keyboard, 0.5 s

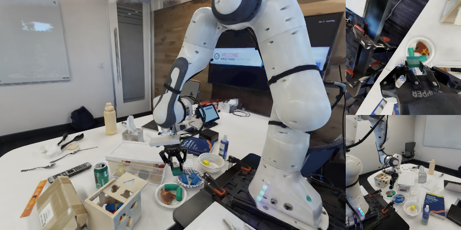R 38 493 655, 25 94 -23, -92 31 25, 40. Camera 633, 1 33 94, 100 -4 0

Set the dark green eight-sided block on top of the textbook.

> d26 r3 w70 k4 q6 j3 x40
